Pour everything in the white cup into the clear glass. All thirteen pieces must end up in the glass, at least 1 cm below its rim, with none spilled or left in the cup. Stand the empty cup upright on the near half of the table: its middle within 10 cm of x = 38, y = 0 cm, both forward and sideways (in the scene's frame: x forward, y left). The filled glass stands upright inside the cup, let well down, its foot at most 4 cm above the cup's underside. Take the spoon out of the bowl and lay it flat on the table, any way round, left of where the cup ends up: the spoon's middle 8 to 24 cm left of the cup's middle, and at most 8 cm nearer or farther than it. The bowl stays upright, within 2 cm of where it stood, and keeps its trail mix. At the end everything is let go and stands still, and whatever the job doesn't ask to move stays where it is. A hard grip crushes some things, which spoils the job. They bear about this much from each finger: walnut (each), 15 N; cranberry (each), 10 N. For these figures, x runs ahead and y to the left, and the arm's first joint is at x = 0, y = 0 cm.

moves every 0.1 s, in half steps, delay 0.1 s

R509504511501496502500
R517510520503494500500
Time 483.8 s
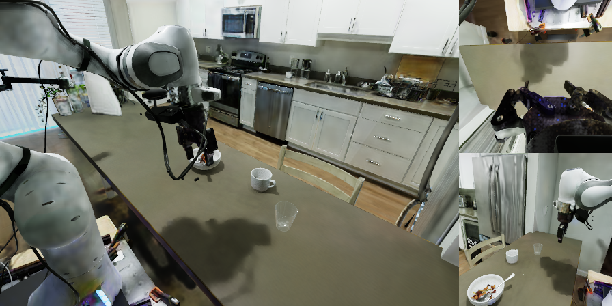C529 R479591386516598485431522569088e381504316

R534520542505488503500
R551528559508482504500
R556530565508480506500
R564530572509478508500
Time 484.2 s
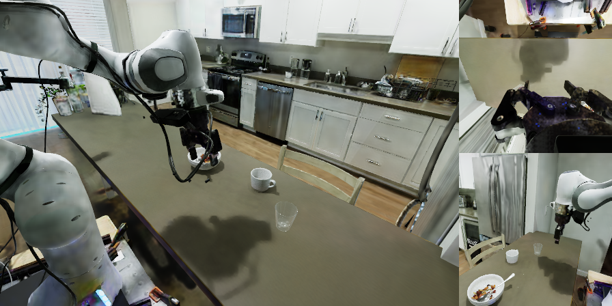C529 R482594391517598488428521566088e385502319

R568530576509478508500
R570530582512476508500
R556524568509482508500
R557526569509482508500
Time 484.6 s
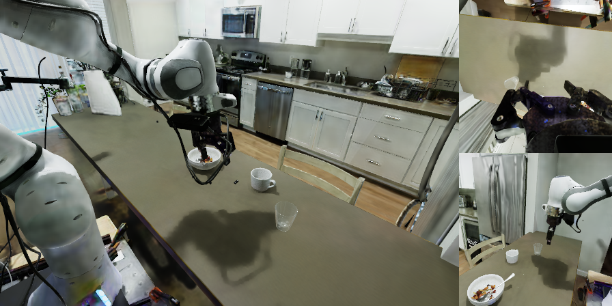C529 R491599400516599494421516559088e395498326

R560526573509480508500
R566528580511478507500
R558522567509482505500
R559526568509480505500
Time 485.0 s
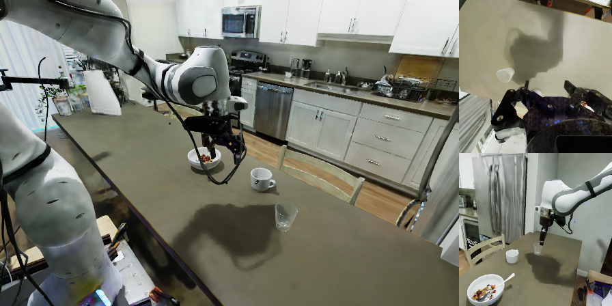C529 R498603409514599499415512552088e405497333

R561526571511480507500
R568528579511478507500
R560524567509482505500
R563526570509480505500
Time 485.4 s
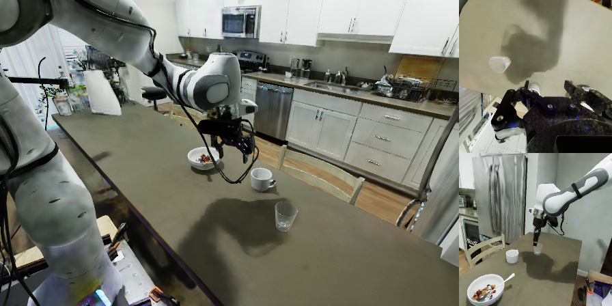C529 R505607418511599504411508544088e414497341

R565528573509478505500
R571530579512476505500
R560524567509482505500
R564526569511478504500
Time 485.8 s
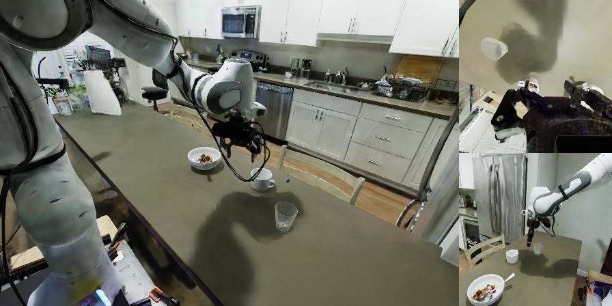C529 R512611426508599510406504535088e423498349

R565528573512472505500
R560524567514474504500
R559522563515468506462
R557522557519460508462
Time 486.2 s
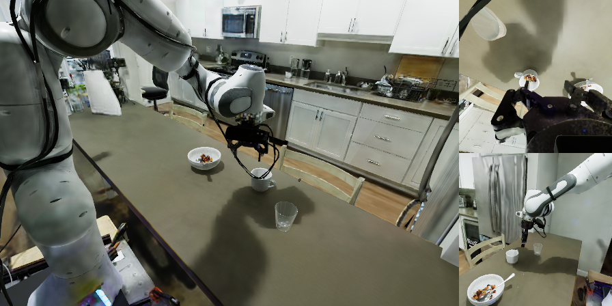C529 R518615435504599515403500524087e431502357

R556518552522454508464
R552516548523450509474
R544514547523446512484
R539510548524444514493
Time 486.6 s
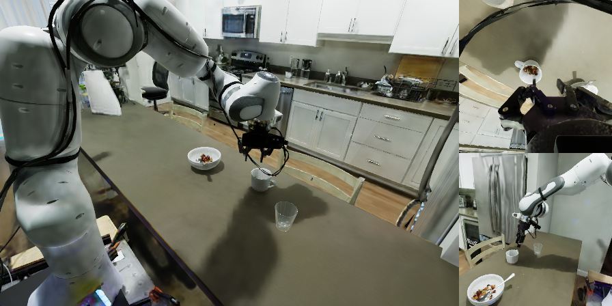C529 R525619441497597525400496502053e439506362

R539510551526444515500
R539510551527446514500
R540510552527446514500
R540512552527446514500
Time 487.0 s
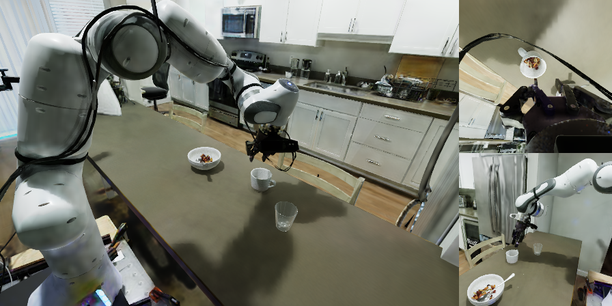C529 R529621446483593532404492475049e448512366

R540510552527448514500
R538508549526452512500
R534506544523460512500
R529502538520466509500
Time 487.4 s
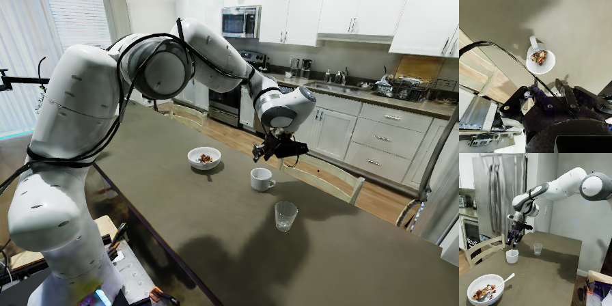C529 R533624451470589535413490451049e458520368

R525498534518472509500
R523496531518474509500
R520494527516474507500
R518494522514482507500
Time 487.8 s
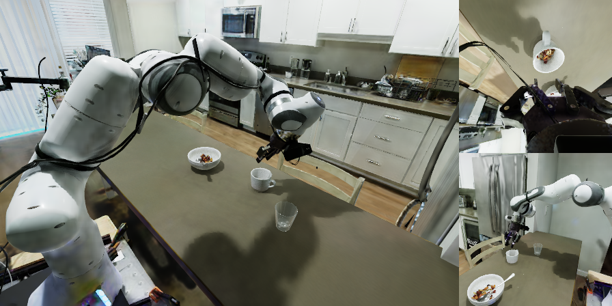C529 R535626455463586536421491439049e465528370

R517494517512484505500
R516494516511484507500
R512492511509488505500
R510492510507490505500
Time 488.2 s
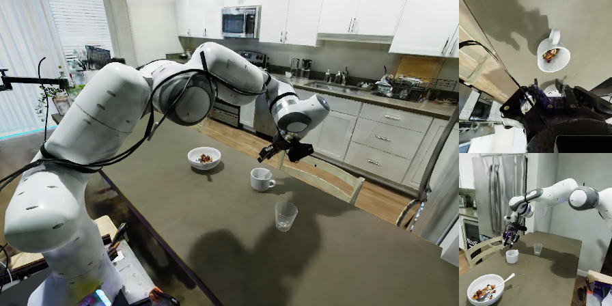C529 R537626457459583537426492434049e468533371

R509492505505494503500
R505490503505494503500
R504490502504496502500
R503488500
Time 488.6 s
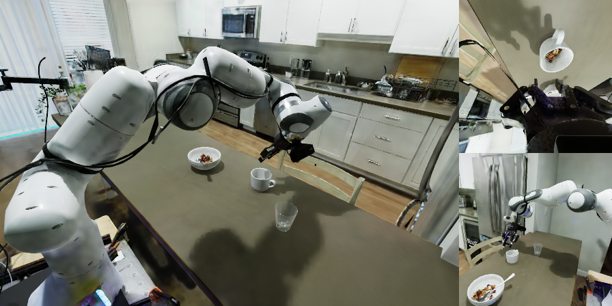C529 R537626458458583537427493432049e470535372

R504490499
R503494497
hold
hold
